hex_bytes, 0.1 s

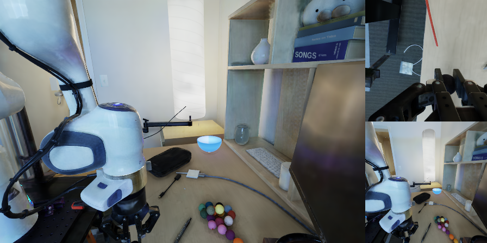R -132 407 336, -2 100 0, 97 2 25, 20. Camera 456, -1 28 96, 100 3 0

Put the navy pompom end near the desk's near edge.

828810848800800800FFE
